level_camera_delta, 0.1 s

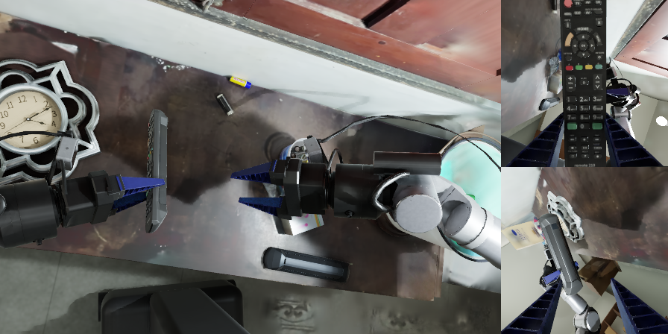R 220 674 30, -81 58 11, 42 70 -58, 68. L 75 691 29, 95 19 26, 10 -94 33, 50. Camera 866, 33 94 9, 94 -33 0

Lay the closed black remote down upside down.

R481492506509493514500 L521491490497499482459
